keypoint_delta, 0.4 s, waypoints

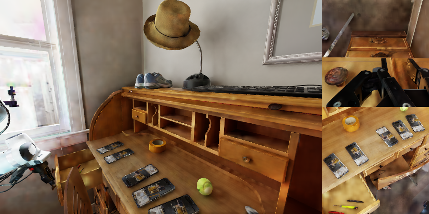R -659 592 696, 24 95 20, -65 0 76, 33. Camera 638, 0 19 98, 100 0 0

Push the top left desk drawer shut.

R528501522504498504505498504
